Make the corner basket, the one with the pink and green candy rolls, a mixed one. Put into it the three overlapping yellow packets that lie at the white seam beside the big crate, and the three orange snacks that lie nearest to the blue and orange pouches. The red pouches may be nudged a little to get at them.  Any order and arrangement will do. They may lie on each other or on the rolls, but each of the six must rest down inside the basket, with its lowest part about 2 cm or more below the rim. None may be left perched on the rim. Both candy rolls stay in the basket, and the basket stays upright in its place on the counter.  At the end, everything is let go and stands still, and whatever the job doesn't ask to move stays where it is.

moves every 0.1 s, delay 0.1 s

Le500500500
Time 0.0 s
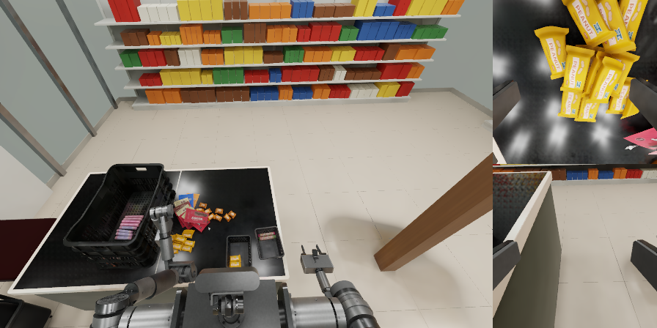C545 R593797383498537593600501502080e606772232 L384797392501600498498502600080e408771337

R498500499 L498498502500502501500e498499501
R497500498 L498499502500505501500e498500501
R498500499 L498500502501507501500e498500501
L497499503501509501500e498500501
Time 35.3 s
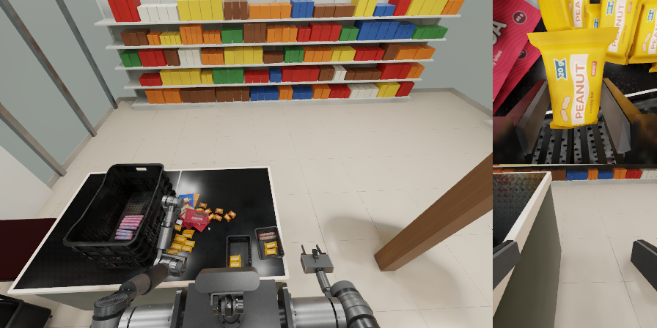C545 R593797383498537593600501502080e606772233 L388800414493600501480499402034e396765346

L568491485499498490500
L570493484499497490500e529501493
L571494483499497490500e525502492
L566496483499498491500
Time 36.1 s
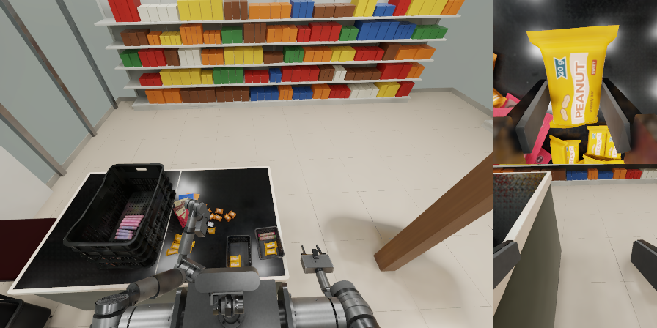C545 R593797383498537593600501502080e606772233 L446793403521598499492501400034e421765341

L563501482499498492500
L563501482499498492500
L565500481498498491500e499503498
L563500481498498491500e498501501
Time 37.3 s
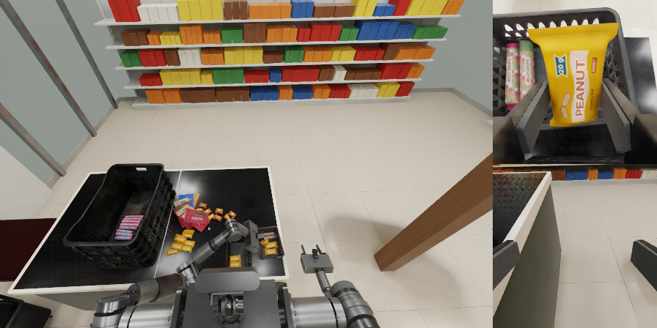C545 R593797383498537593600501502080e606772233 L528796385558581501507497400034e425765339

L521530496
L513530498
L509528499
L506522499
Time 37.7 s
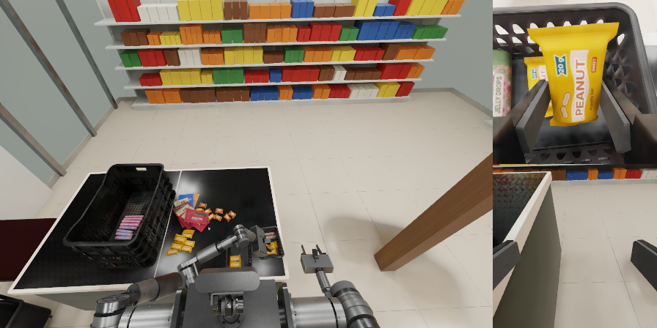C545 R593797383498537593600501502080e606772233 L536808384558581502507497400034e425764341

L503516500
L502508500500501500514
L501502500501501500511
hold
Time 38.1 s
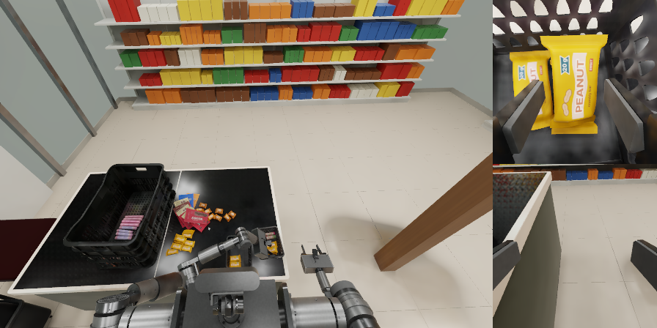C545 R593797383498537593600501502080e606772233 L538814383558581501506497400045e426763341

hold
hold
hold
L495485500
L490471499
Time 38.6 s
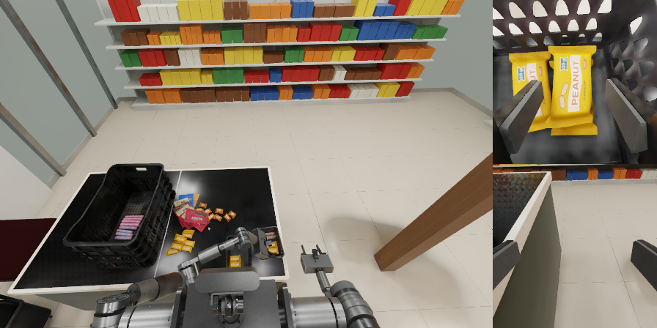C545 R593797383498537593600501502080e606772233 L538813383558581501506497400045e425763342

L484459501
L477455502
L474457502
L473462502e486498508
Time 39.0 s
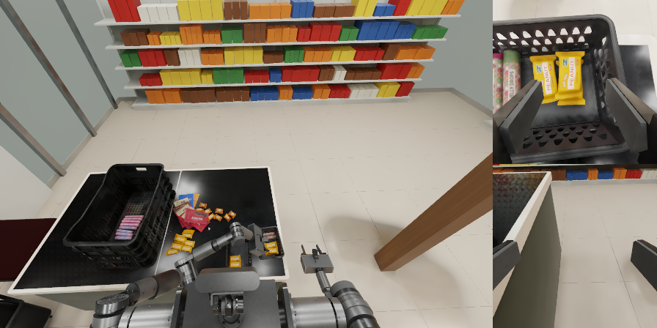C545 R593797383498537593600501502080e606772233 L530796382558582501506497400045e421762345

L484480503
L496495502
hold
hold
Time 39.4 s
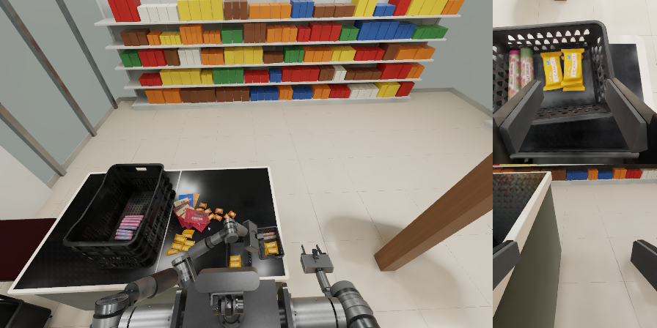C545 R593797383498537593600501502080e606772233 L524789383558581502506498400045e417762346

L499501503499498501500e501499501
L496502512499494501500e501498502
L492504524498489502500e499497503
L486507535497485503500e499495505
L480509546497480504500e498494506
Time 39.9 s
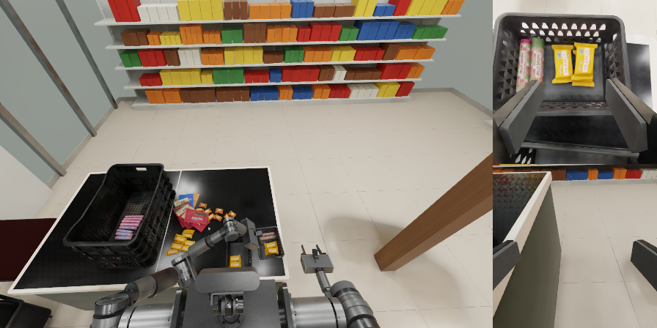C545 R593797383498537593600501502080e606772233 L521790389556583506518495402045e417761347

L474510554496475504500e497493507
L468510559496472504500e497492508
L460510564496469504500e496490509
L455510564496468503500e496490510
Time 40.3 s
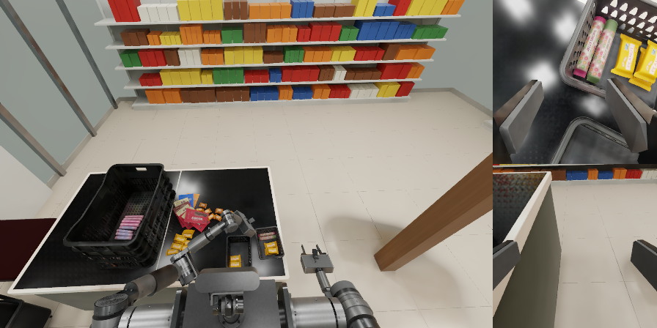C545 R593797383498537593600501502080e606772233 L509795413546587520555490417045e416758350

L448509564497466503500e496489510
L443508562497464502500e496488510
L439507559497464502500e496487511
L436506554498464501500e496486511
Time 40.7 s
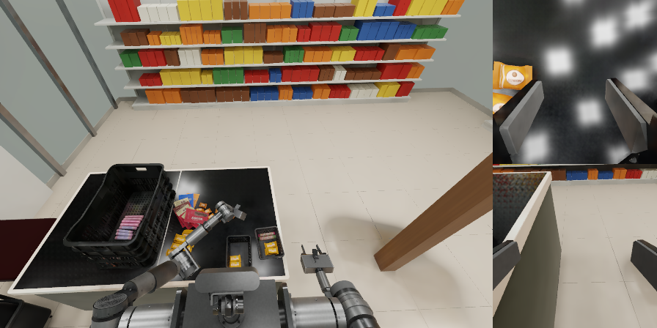C545 R593797383498537593600501502080e606772233 L485799439527590535590489458045e414754354

L434505549499464501500e496487510
L434504542500465500500e496487509
L435504536501466500500e496488509
L438503530501468500500e497487508
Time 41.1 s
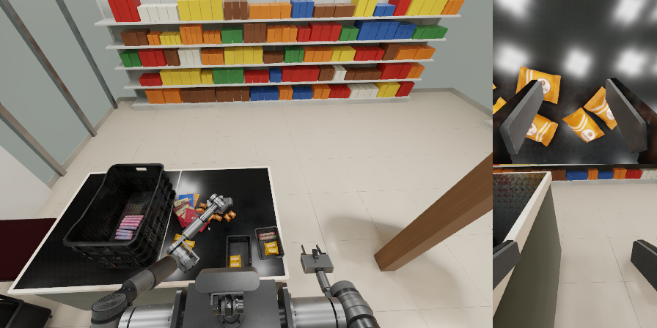C545 R593797383498537593600501502080e606772233 L456802458505590543599489512045e412748358

L442502524501471500500e498487508
L448501519502474499500e497489507
L454501514502477499500e497491506
L459501510502480500500e497491505
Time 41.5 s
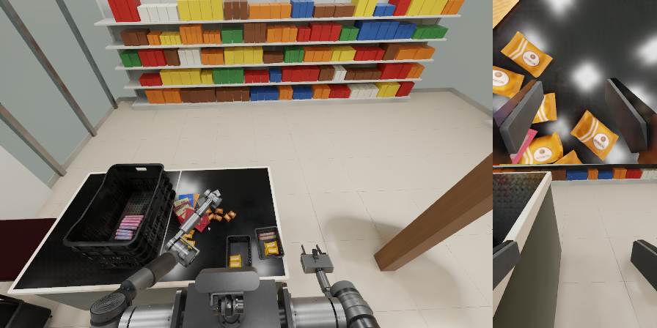C545 R593797383498537593600501502080e606772233 L432803467487589543584487552045e411744361

L466500508502483500500e498492504
L474500505502487500500e499494503
L482500503502491500500e499496502
L490501502501495500500e499497502
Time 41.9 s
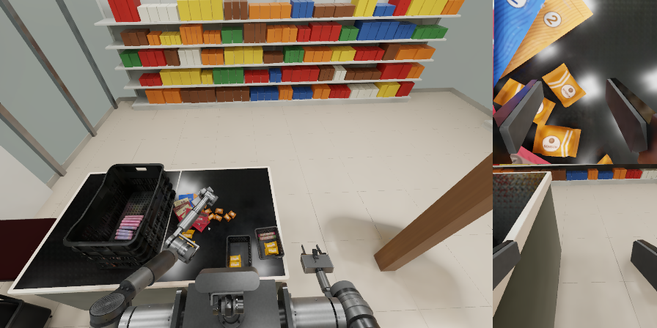C545 R593797383498537593600501502080e606772233 L418804470477588541570485570045e410741363

L496500501e500497501
hold
hold
hold
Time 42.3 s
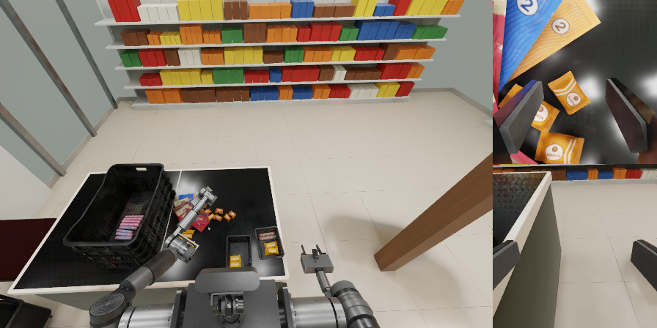C545 R593797383498537593600501502080e606772233 L416804470475588541567485572045e410740363

hold
L500508500500498499507
L499517501501497499507
L498519500501497499500
L498519499501497499500
L499516499e494499503
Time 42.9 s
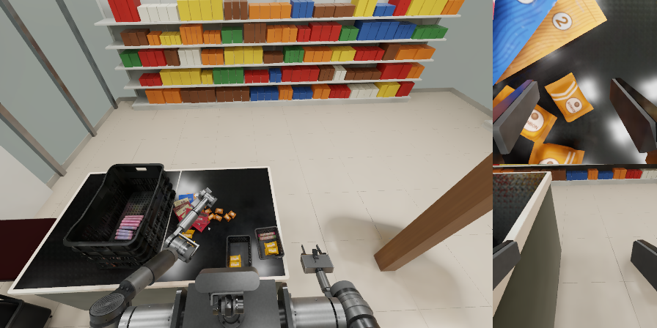C545 R593797383498537593600501502080e606772233 L415809471475587542564482575052e410740363

L500515499e493496504
L497511501
L498511500
L499509500
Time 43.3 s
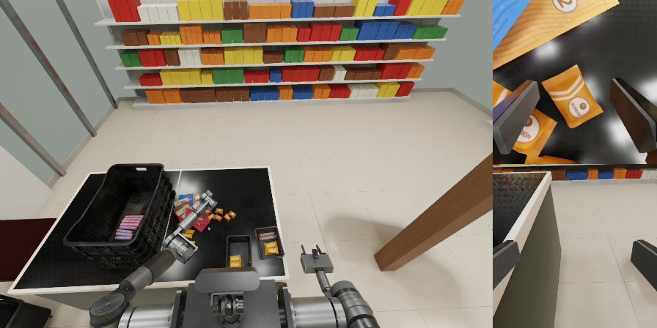C545 R593797383498537593600501502080e606772233 L415816471475587542563482575052e409740364

L499507500
L500504500500500500495
L500502500500500500495
L501502500500500500494e495497503
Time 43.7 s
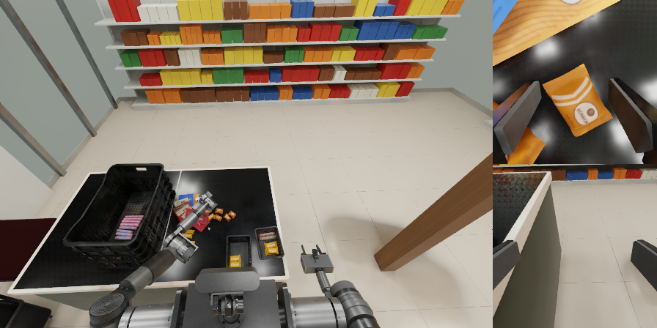C545 R593797383498537593600501502080e606772233 L415819471475587541563482576048e409739364

L500502499500500500494e494496504
L496501501500500501494
L498503500500500500494
L499500501500500500494
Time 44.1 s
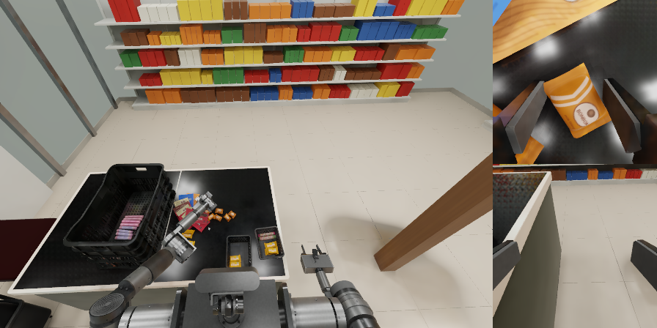C545 R593797383498537593600501502080e606772233 L415819471475587541563482576040e407738365

L500501500500500500494
L500500500500500500494
L500501499500500500494
L500500500500500500494
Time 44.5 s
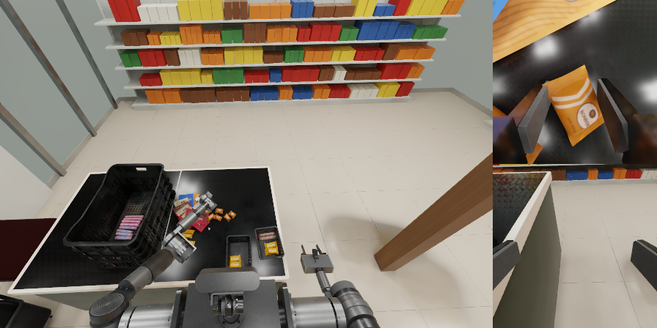C545 R593797383498537593600501502080e606772233 L415819471475587542563482576032e408738365

L500500500500500500494
L500500500500500500495
L500500500500500500495
L500500500500500500507
hold
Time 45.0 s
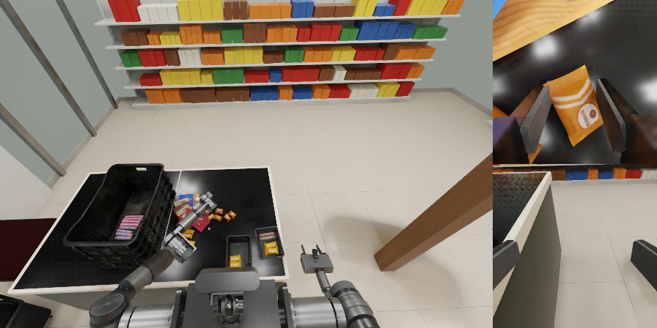C545 R593797383498537593600501502080e606772233 L415820471475587542563482575031e408738365

hold
hold
L500498500500500500516
L500497499500500500516
